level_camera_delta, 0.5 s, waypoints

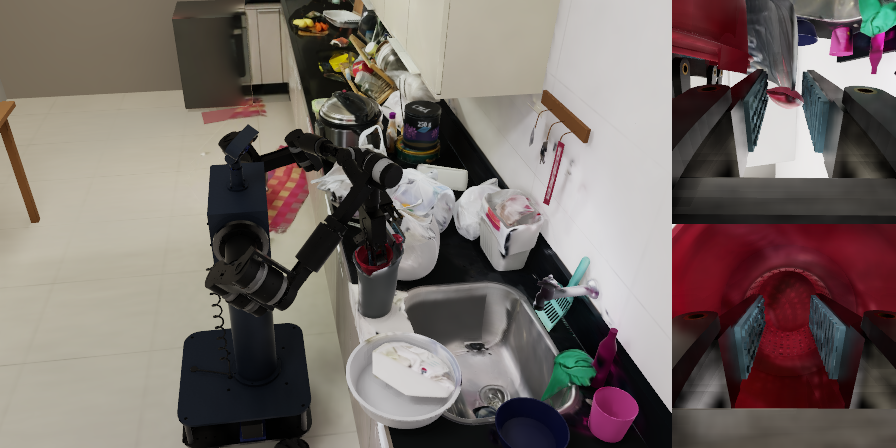R 109 1046 1322, 9 99 9, -33 -5 94, 31. L 166 977 1358, 41 26 -87, 90 1 43, 23. Base. Head -24 33. Camera 1433, 0 56 83, 100 0 0

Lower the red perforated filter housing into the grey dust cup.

R503539505497499506511 L500500500500500500491 B500500500 E501500
